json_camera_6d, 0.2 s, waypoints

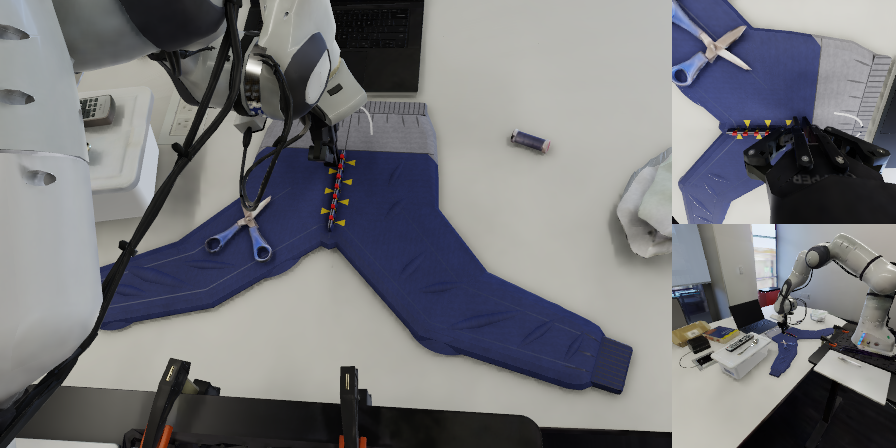R -9 -108 1037, 13 52 85, 15 -85 50, 12. Camera 850, -13 -52 -85
{"arm": {"position": [-0.009, -0.108, 1.037], "rotation": [-0.980, -0.064, 0.186, 0.150, -0.854, 0.499], "gripper": 0.012}}

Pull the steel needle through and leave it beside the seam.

{"arm": {"position": [-0.009, -0.105, 1.037], "rotation": [-0.981, -0.060, 0.183, 0.146, -0.852, 0.503], "gripper": 0.012}}
